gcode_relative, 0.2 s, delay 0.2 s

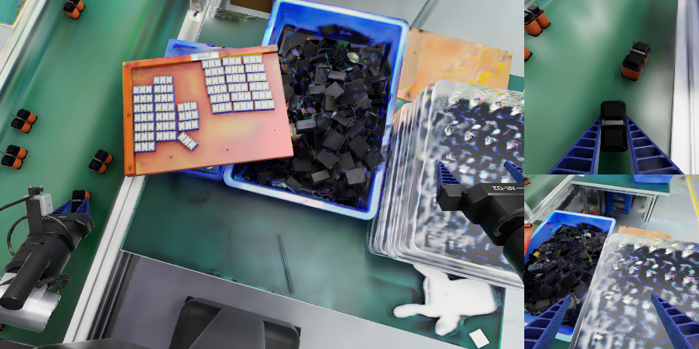R 439 -324 310, 78 20 -60, 26 -97 1, 103. L 234 422 26, 75 24 -62, 30 -95 -1, 30. Camera 213 -37 820, 24 6 -97, 26 -97 0

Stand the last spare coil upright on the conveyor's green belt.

T2 G91 G1 X0.6 Y-0.3 Z0.6 A0.0 B0.0 C0.0 S0.0
